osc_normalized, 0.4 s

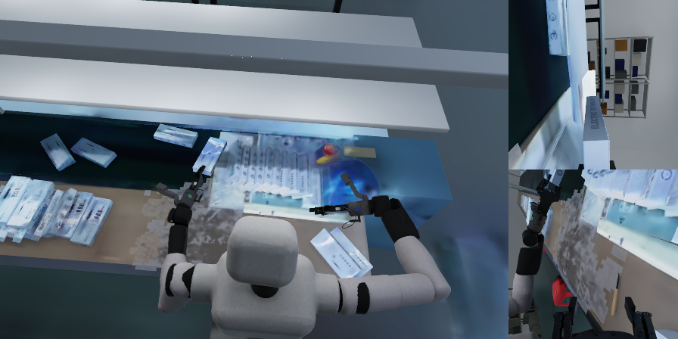R 383 -199 175, 4 87 -49, 24 -49 -84, 60. L 560 304 135, 97 -20 -17, 17 -2 99, 29. Camera -182 27 1341, 54 3 -84, 8 -100 2

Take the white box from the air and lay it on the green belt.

[-0.063, -0.232, -0.149, -0.189, -0.011, 0.256, -0.72, 0.283, 0.156, -0.133, 0.024, 0.051, 0.191, 1.00]
